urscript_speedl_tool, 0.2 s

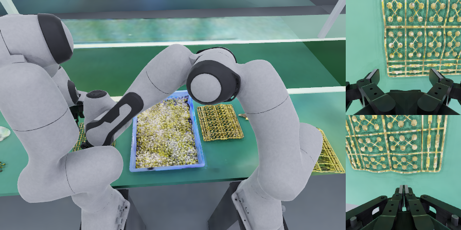R -339 802 414, -22 94 -26, 97 23 2, 1. L -473 818 612, 0 100 -7, 8 -7 -99, 85. Camera 858, 0 77 63, 100 0 0

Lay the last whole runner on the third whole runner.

speedl(in_tool([0.003, -0.001, 0.004, 0.00, 0.00, 0.00]), a=5) # right
rq_move(254) # right
speedl(in_tool([0.000, 0.000, 0.000, 0.00, 0.00, 0.00]), a=5) # left
rq_move(0) # left
